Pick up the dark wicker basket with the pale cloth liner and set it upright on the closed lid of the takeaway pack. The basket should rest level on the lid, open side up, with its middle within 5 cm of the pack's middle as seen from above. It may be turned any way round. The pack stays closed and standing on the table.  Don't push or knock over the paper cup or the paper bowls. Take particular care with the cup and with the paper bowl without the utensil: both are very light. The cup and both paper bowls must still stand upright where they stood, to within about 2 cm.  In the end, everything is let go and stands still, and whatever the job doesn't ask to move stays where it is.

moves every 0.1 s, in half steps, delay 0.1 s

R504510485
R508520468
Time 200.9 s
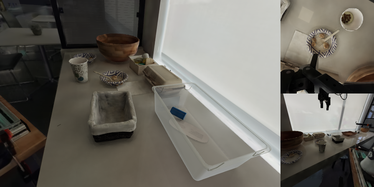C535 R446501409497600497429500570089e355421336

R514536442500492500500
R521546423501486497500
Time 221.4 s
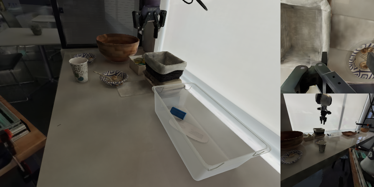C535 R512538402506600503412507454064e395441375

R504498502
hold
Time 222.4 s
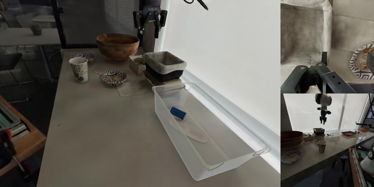C535 R513538402506600503412507454064e395442375

hold
hold
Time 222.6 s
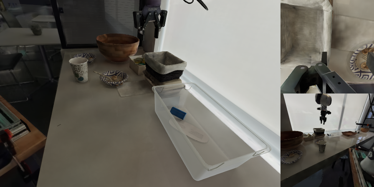C535 R513538402506600503412507453064e395442375

hold
hold
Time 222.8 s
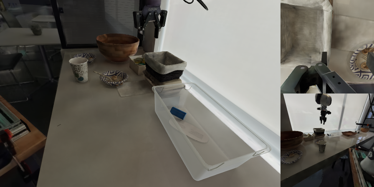C535 R513538402506600503412507454064e395442375

hold
hold
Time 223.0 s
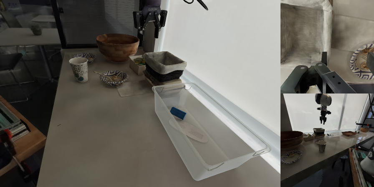C535 R513538402506600503412507454064e395442375

done
